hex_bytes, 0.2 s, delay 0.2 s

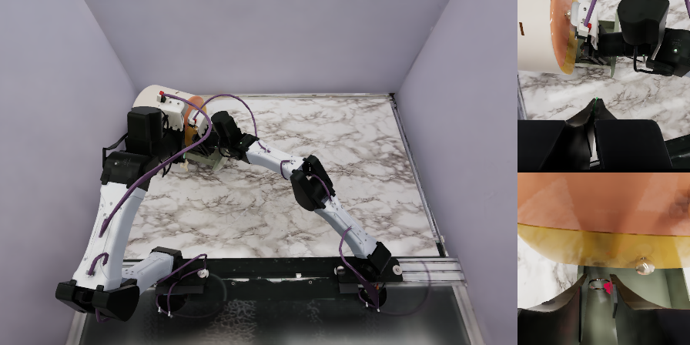R -228 842 602, -89 34 31, 31 -5 95, 30. L -208 639 449, 19 59 79, 97 0 -24, 2. Camera 954, 0 87 50, 100 0 0

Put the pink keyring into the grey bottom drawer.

7FD7FA7FF800800800D01800800800800800800FFF
